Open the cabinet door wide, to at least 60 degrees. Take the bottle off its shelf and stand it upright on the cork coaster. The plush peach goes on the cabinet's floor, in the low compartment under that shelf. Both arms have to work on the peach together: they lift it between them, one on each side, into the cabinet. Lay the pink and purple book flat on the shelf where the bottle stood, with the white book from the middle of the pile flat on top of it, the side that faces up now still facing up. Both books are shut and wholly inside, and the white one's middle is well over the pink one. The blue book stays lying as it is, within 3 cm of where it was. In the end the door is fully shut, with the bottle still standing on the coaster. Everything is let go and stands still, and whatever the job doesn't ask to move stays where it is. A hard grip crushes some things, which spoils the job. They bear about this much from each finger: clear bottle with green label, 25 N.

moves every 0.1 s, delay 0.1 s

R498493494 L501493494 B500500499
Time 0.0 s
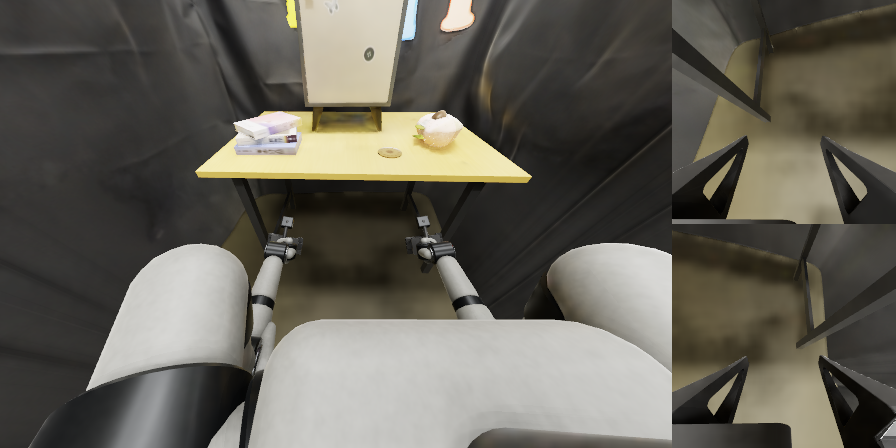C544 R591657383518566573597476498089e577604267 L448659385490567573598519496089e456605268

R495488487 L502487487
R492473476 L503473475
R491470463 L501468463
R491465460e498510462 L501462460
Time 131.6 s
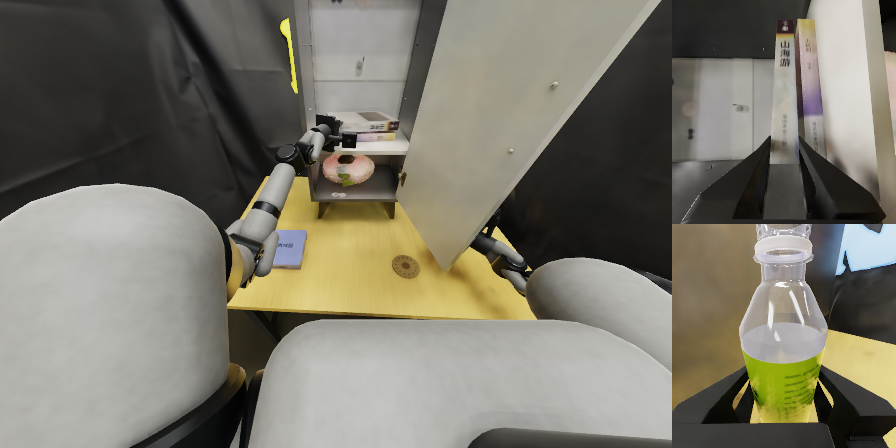C544 R592609362438500578578501562058e623564251 L507555423554506584496600495030e457574300

L497522501493499505528
L498519500495499504509
L498518500495500504500
L497518501495499503500
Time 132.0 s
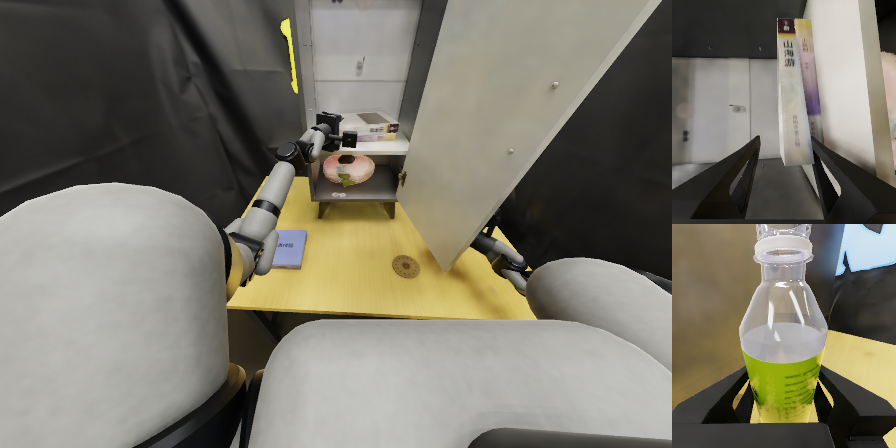C544 R592609362438500579579501562058e623564251 L508556423554509584495600492059e457574300

L497518501495499503500
L497518501495499504500
L497516501496499503500
L498512500497500502500
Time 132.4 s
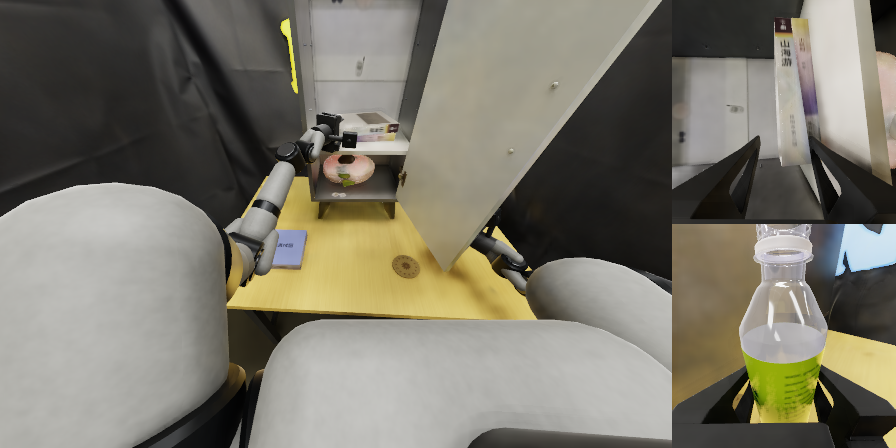C544 R592609362438500579579501562058e623564251 L508557423553511584494599491059e457574300

L498508500
L499505500
L499504500
L500502500
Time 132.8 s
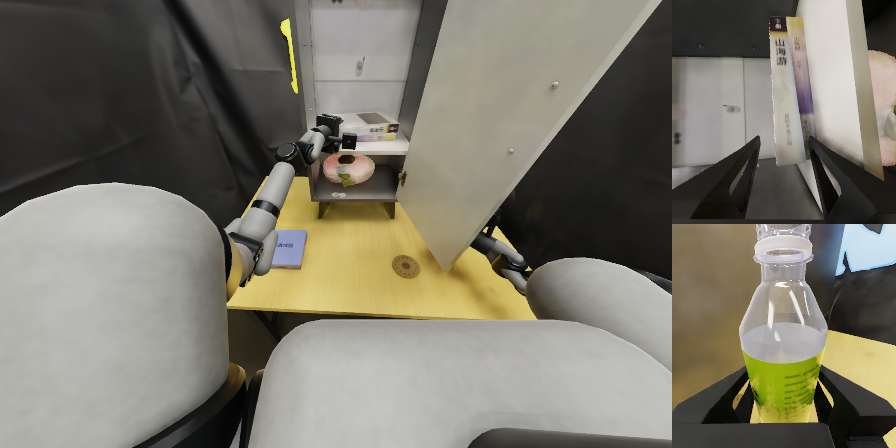C544 R592609362438500579579501562058e623564251 L507558423553513584493599489059e457574300

hold
hold
hold
hold
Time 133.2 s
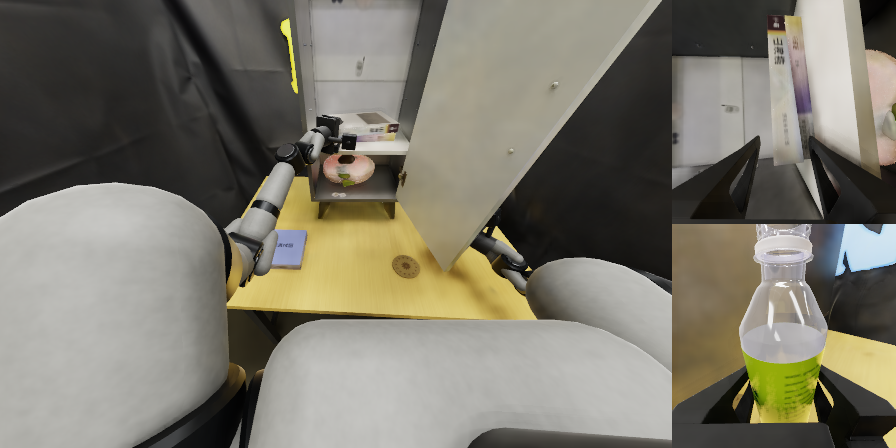C544 R592609362438500579579501562058e623564251 L507559423553513584493599489059e456574300

L498500494
L496499488
L492500478
L488499471
L483500467
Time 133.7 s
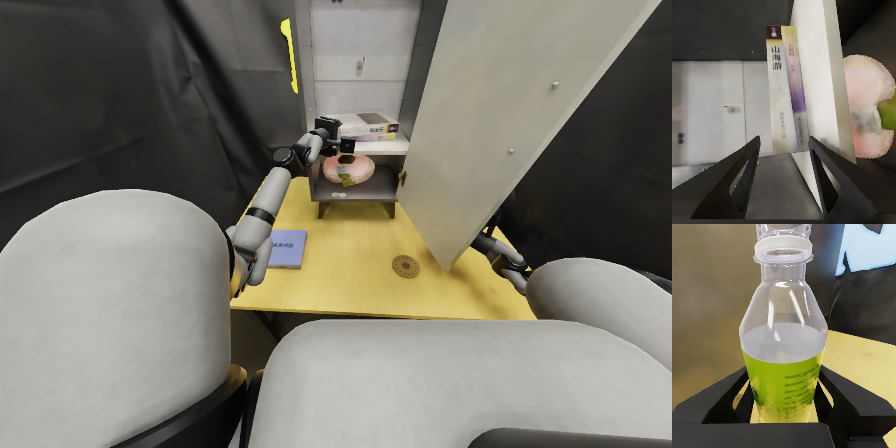C544 R592609362438500579579501562058e623564251 L506559417554514583491599489059e453578296

L481501467
L482499476
L484498476
L481495472
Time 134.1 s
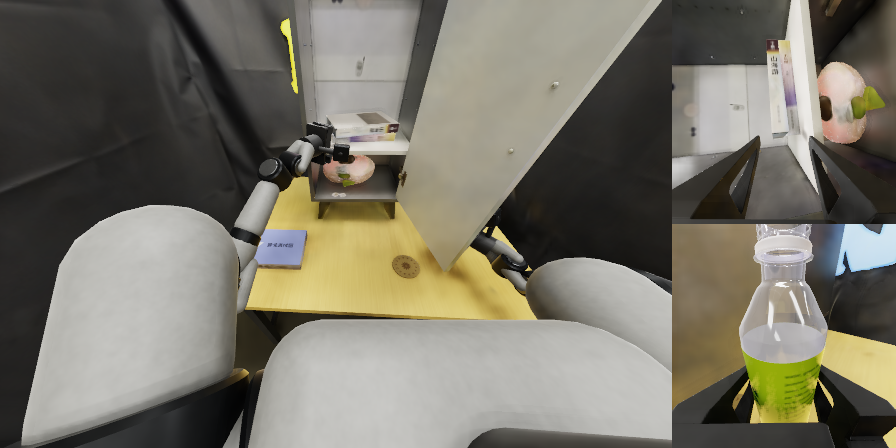C544 R592609362438500579579501562058e623564251 L501559405554514583491599489059e446585286

L477494469
L485498482
L482500485500497499500
L474496482500495498500
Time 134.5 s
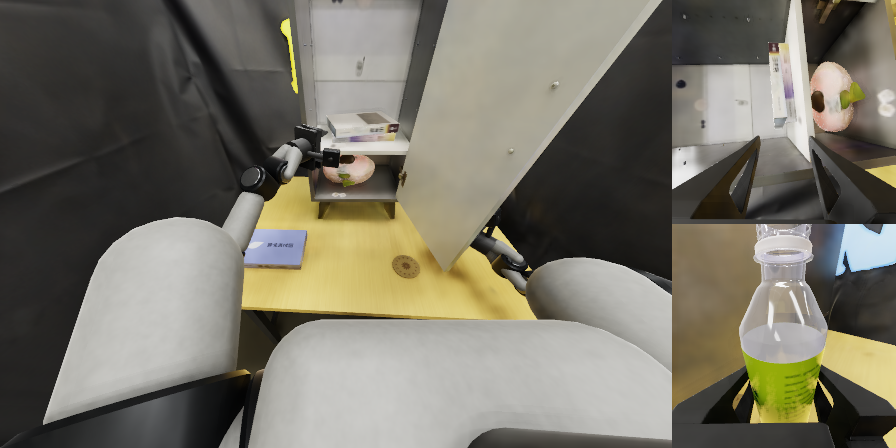C544 R592609362438500579579501562058e623564251 L494558395553514583491599489059e440588277

L469495477500495499500e482503473
L468498479499495499500e483501474
L466498481500495500500
L466499483499495500500
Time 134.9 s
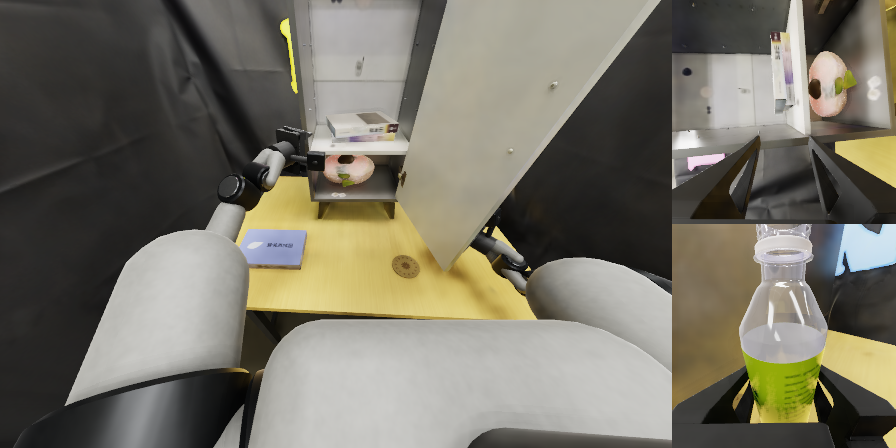C544 R592609363438500579579501562058e623564251 L480556386547513587493599489059e434590268

L480500488499497500500
L482499489500497499500
L480496487501497499500
L477497488500496500500
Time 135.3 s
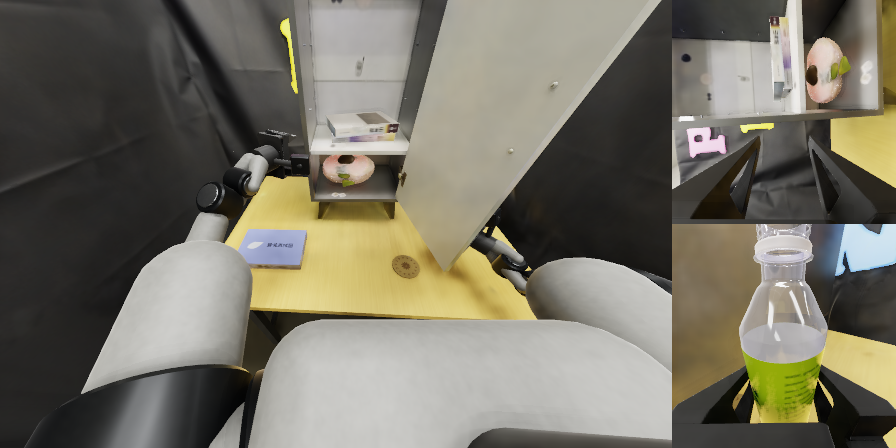C544 R592609362438500579579501562058e623564251 L470556382542513590494599488059e432592261

L485498489
L488497491500499500500
L491497494
L495498494501499499500
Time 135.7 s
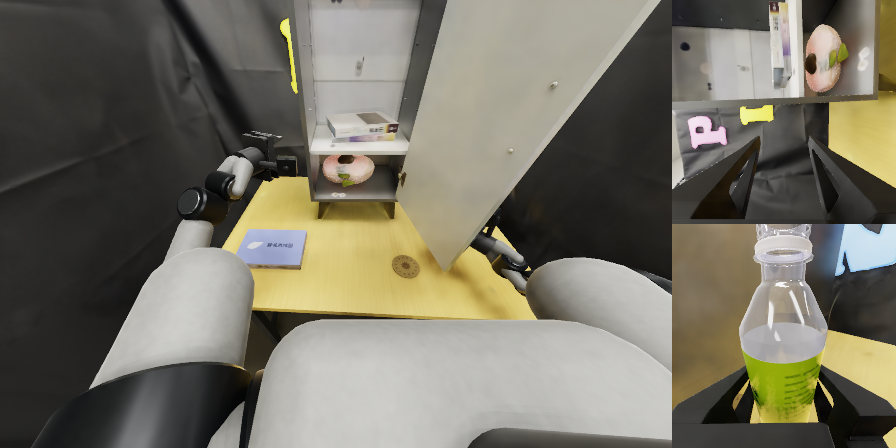C544 R592609363438500579579501562058e623564251 L465556379540514591494599487059e432593257

L494497495e505505496
L494496495
L493495496500499499500
L492496496
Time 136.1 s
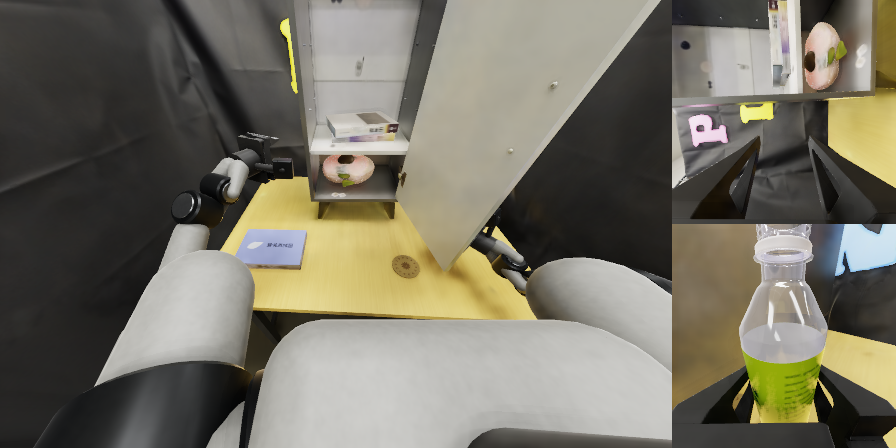C544 R592609363438500579579501562058e623564251 L463556378539514591494599487059e432594256

L493496495501498499500
L496497496
L499497498
L499495499
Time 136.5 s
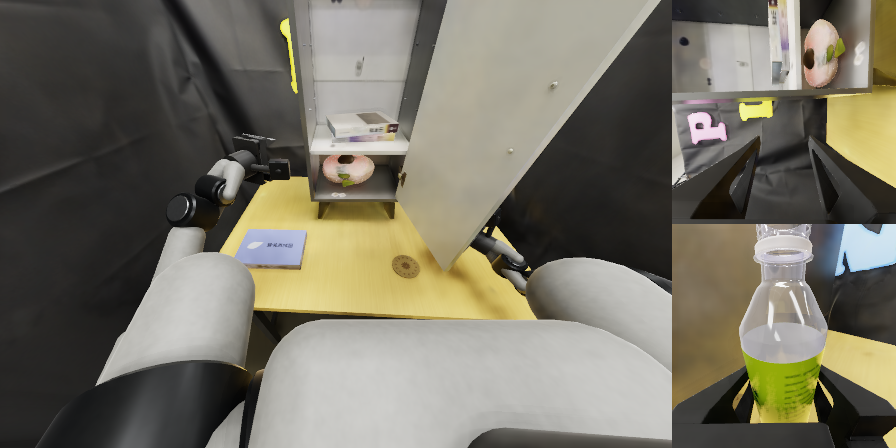C544 R592609363438500579579501562058e623564251 L461556376538515591494599487059e433594254

L499495500
L499495499
L499495499
L499495500
L499497500
L499498500
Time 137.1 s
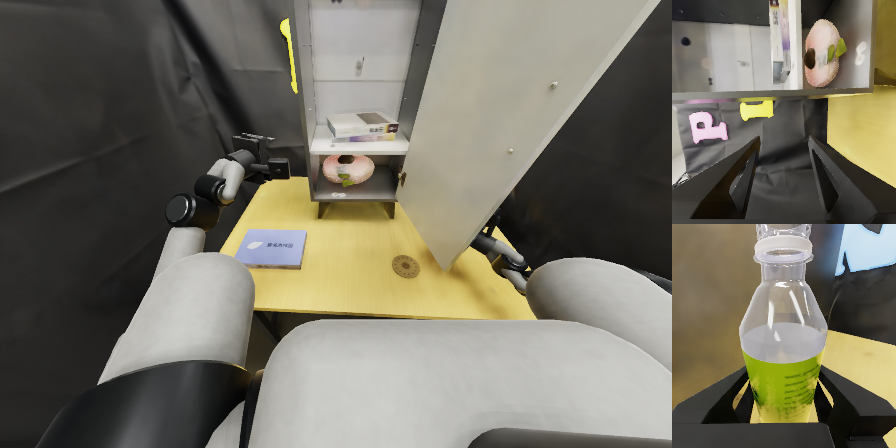C544 R592609363438500579579501562058e623564251 L461556376538514592495599487059e433594254

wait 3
R495500499
R490500498500501499500
R479500497500503499500
R471500495500505500500
R465502492499507500500
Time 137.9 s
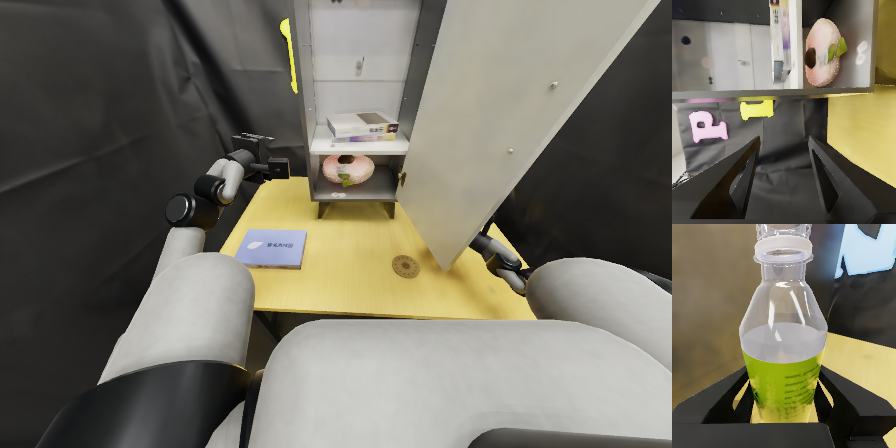C544 R587607363441499581581499559058e623564251 L461555376538514592495599487059e433594254

R464503491499510500500
R472502493499508500500
R467501494500506501500
R465501496500509501500
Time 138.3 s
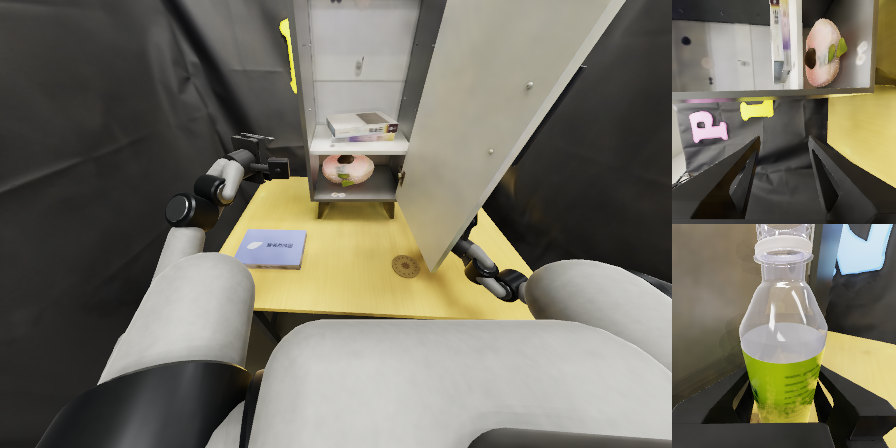C544 R575608361452500588588498548058e621567250 L461555376538514592495599487059e433594254

R465500497500509502500
R463500500500508501500
R463499504500509501500e476542491
R465496504501508502500e472544489
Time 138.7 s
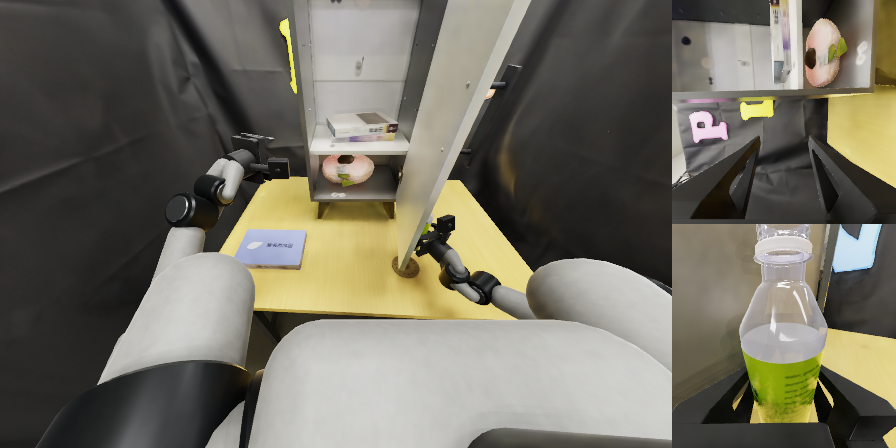C544 R563610361463502593593498537058e617576249 L461555376538514592495599487059e433594254

R466494507501507503500
R466498510500507502500
R467498511500506502500e462537499
R468494516502503501500e458536501
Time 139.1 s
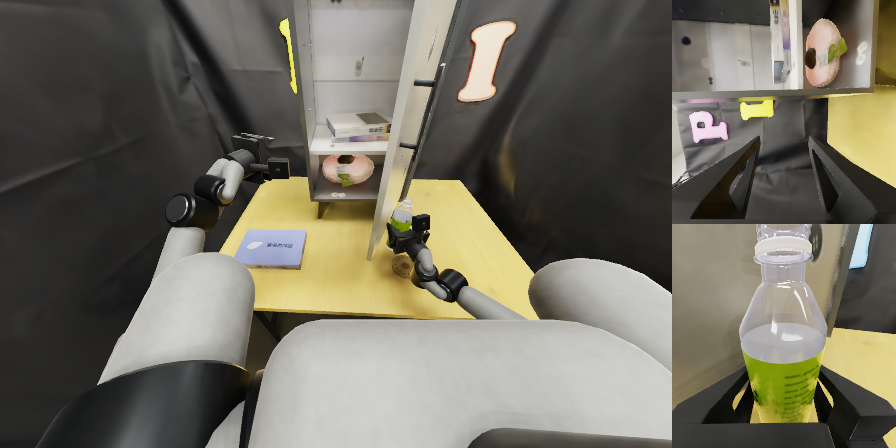C544 R550610364473502596596499527058e606591248 L461555376538514592495599487059e433594254

R468496518501502502500
R471499517
R471498520e464519511
R473497524501498501500e460519511
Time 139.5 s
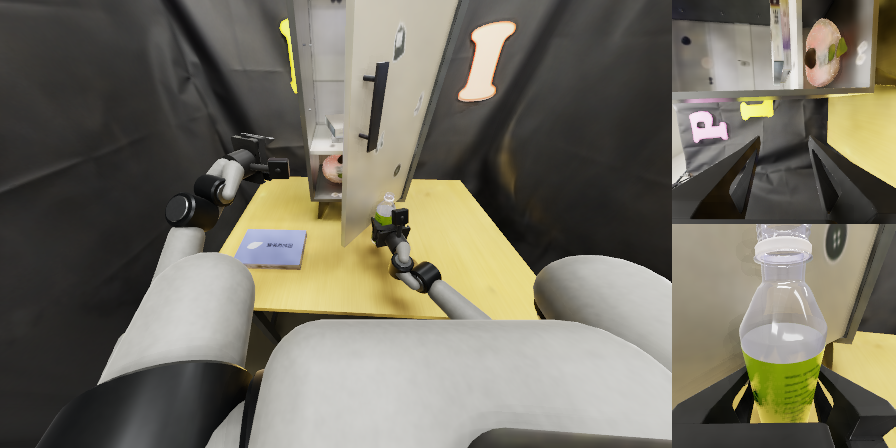C544 R537610371475501597597499525058e591601252 L461555376538514592495599487059e433594254

R474496522501497502500
R476497524500495501500
R475495529501493500500e472505521
R477496527501493500500e470505517
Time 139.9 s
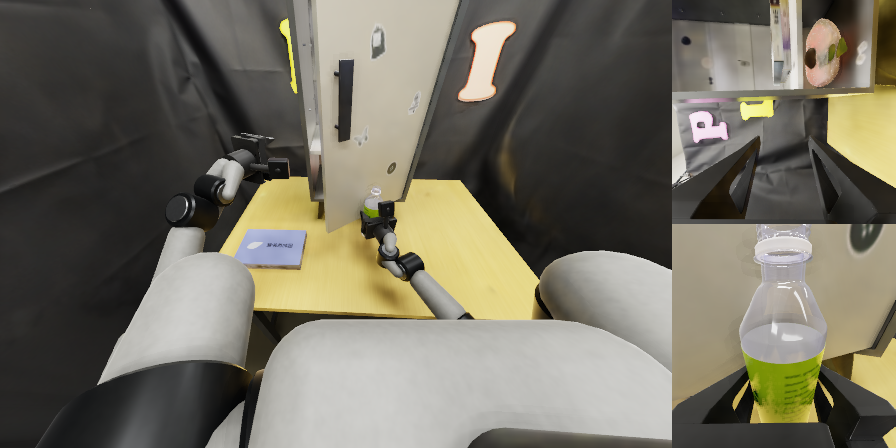C544 R530610379471501596596500529058e581605257 L461555376538514592495599487059e433594254

R478495527501492502500
R481497531500490501500
R487495529501492500500
R488491526501492501500
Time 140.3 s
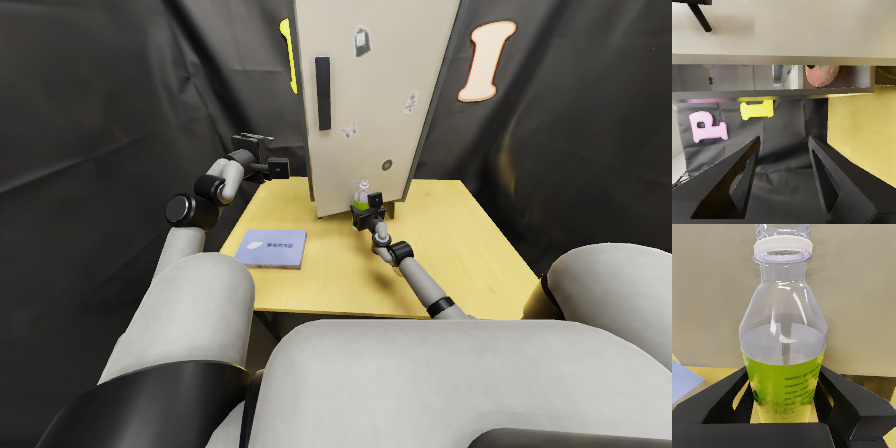C544 R522611390460502591591499540058e574605266 L461555376538514592495599487059e433594254

R487494524501492501500
R492495521501494501500
R493494516501495501500
R494494512501496501500
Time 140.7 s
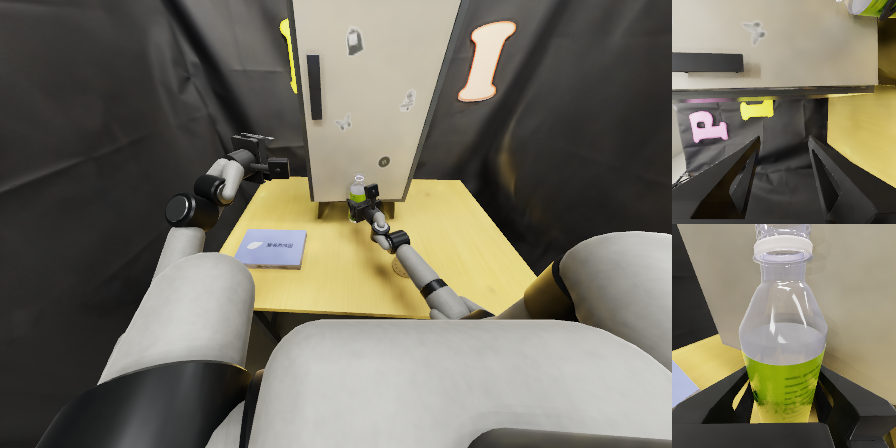C544 R519611399451502587587499549058e571602275 L461555376538514592495599487059e433594254

R497496512
R497495506
R498494504500499501500
R502495488
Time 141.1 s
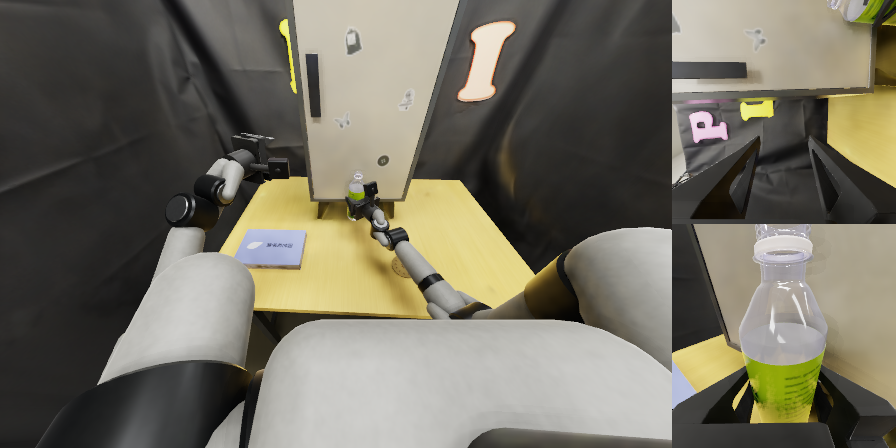C544 R518611401449501586586499551058e570600277 L461555376538514592495599487059e433594254

R505496474500500500500
R505499477
R512514477498502500500
R521511476499505500500
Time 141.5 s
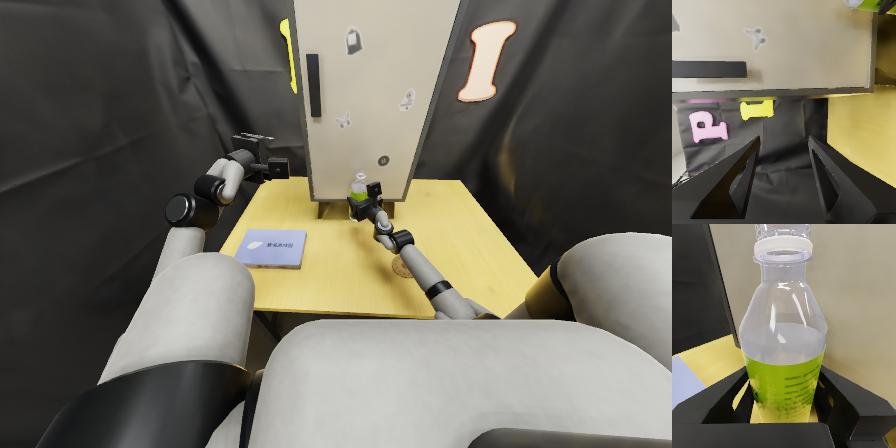C544 R520608395449499586586499551058e574602271 L461555376538514592495599487059e433594254

R526508472500506500500
R518508481499504500500
R519507482499503500500
R522505478500504501500
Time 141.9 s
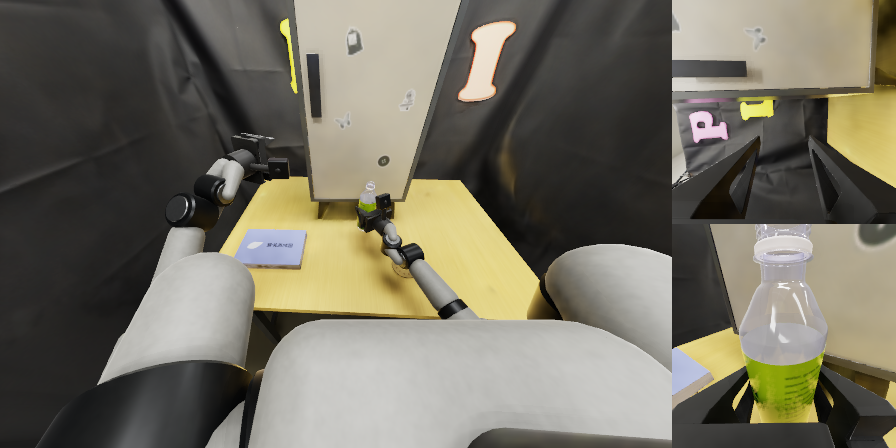C544 R527612386454500589589500546058e579605261 L461555376538514592495599487059e433594254

R529505475500506500500e511504468
R519509480499504500500e506503475
R517508479499504500500
R523506477500505500500
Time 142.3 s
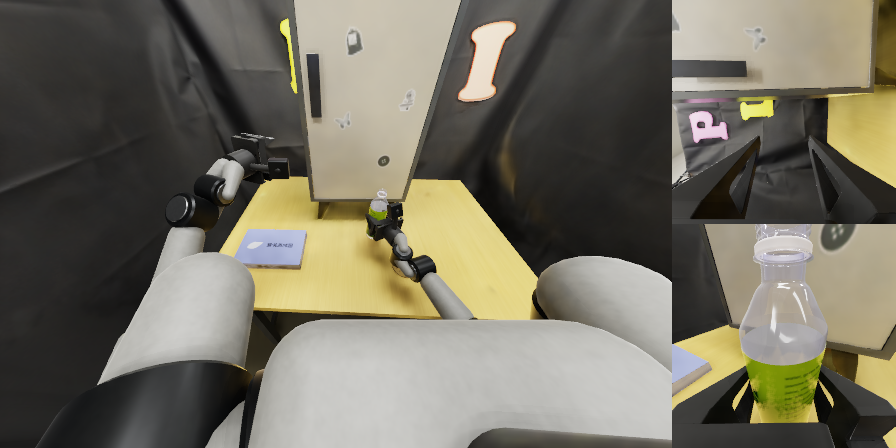C544 R536614378460501592592500540058e582606252 L461555376538514592495599487059e433594254

R528504474500506500500
R518508480499503500500
R516507479500503501500
R522504477501504501500
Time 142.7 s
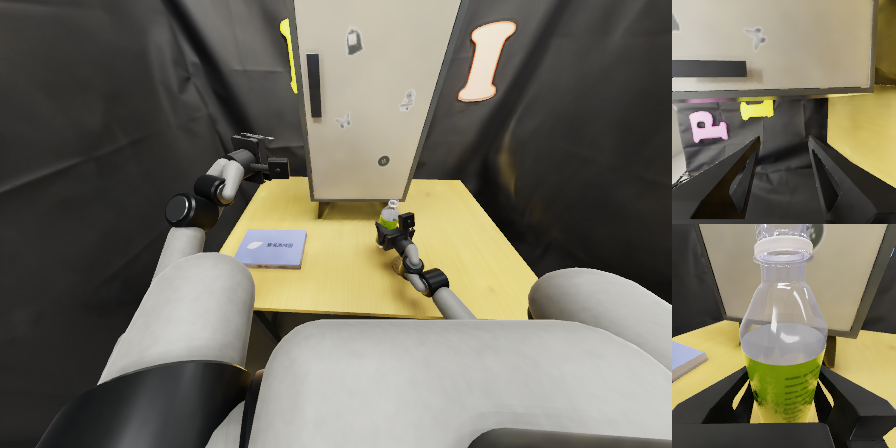C544 R546617369466501594594500534058e586606241 L461555376538514592495599487059e433594254

R528503474501506500500
R517508480499504500500e499499476
R515506481499503501500e497499477
R516502481500503501500
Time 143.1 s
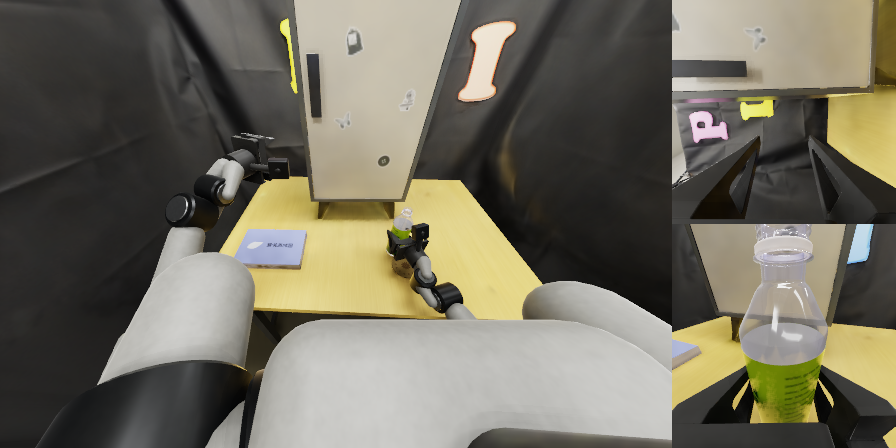C544 R554619362472501596596499528058e588605233 L461555376538514592495599487059e433594254

R516501482501503501500
R512505483500502501500
R510503486500502500500
R506499491
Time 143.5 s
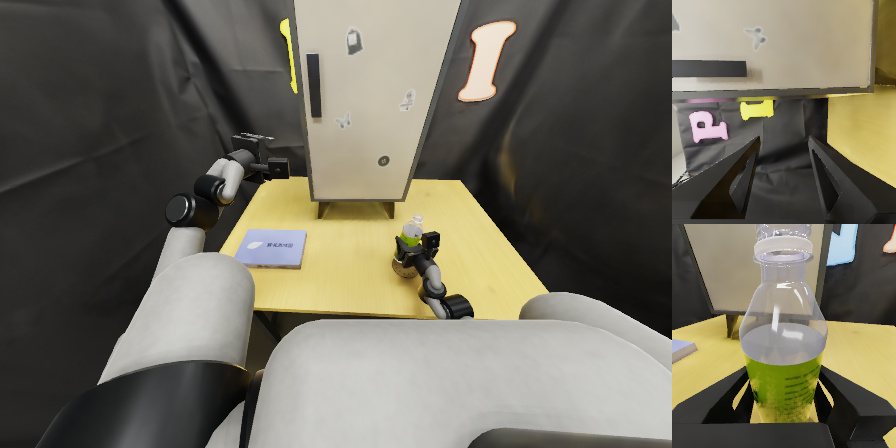C544 R561620356476501597597499524058e588604226 L461555376538514592495599487059e433594254

R505499493
R506499494500501501500
R505499494
R503499494501501501500
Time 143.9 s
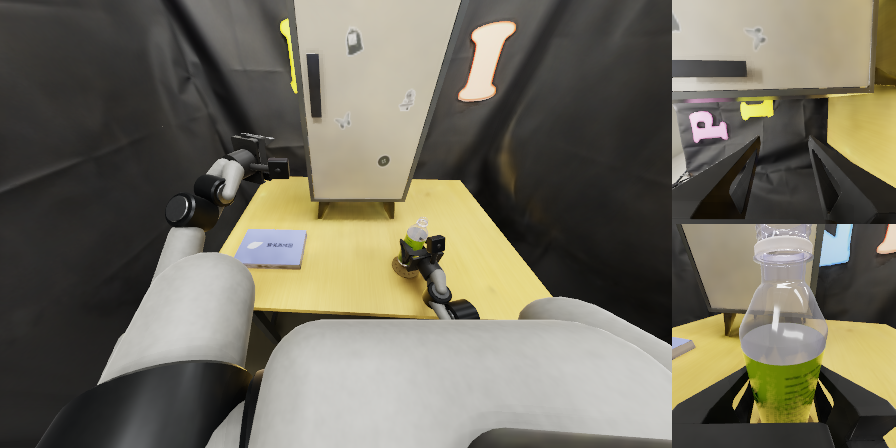C544 R563621353478501597597500522058e588603223 L461555376538514592495599487059e433594254

R505499494
R505499493500502500500
R504499495
R501498498
